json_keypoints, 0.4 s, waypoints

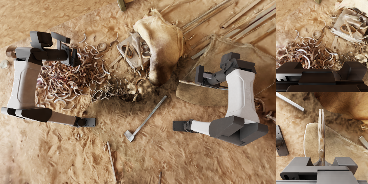R 266 -480 109, -1 18 -98, 98 -18 -4, 19. L 393 332 203, 43 -20 -88, -42 -91 1, 50. Camera 119 -126 794, 15 11 -98, 2 -99 -11
{"right": {"points": [267.4, -501.4, 226.8, 247.0, -476.0, 109.6, 285.7, -483.1, 108.0]}, "left": {"points": [341.0, 357.0, 308.7, 378.3, 300.5, 203.5, 407.6, 364.4, 203.1]}}

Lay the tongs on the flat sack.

{"right": {"points": [313.9, -642.2, 207.9, 308.1, -618.0, 90.1, 327.3, -623.6, 89.7]}}
